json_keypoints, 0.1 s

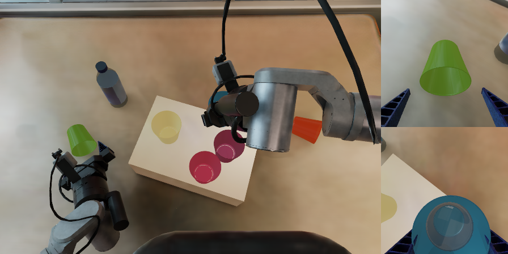R 447 -85 228, 48 17 -86, 34 -94 1, 77. L 391 324 52, 79 40 -47, 53 -82 20, 102. Camera 147 3 850, 38 -1 -93, -2 -100 0
{"right": {"points": [389.1, -105.7, 331.6, 430.2, -39.5, 228.1, 463.5, -130.8, 228.6]}, "left": {"points": [295.9, 276.0, 108.0, 423.3, 273.2, 64.5, 358.3, 374.0, 39.9]}}

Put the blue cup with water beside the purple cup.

{"right": {"points": [389.2, -104.9, 321.4, 436.8, -57.7, 217.9, 456.1, -110.6, 218.0]}, "left": {"points": [302.6, 278.9, 104.3, 429.1, 278.2, 61.1, 366.7, 375.2, 37.4]}}
